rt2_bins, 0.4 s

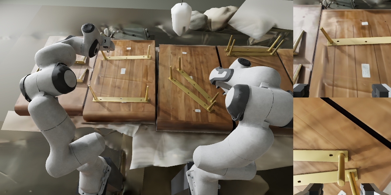R 495 -453 185, 6 5 -100, -80 -60 -8, 43. L 729 368 270, 38 1 -92, 4 -100 0, 73. Camera -182 4 1112, 54 3 -84, 5 -100 0

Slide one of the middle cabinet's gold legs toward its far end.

0 129 128 126 128 128 128 110 128 128 129 128 128 128 14
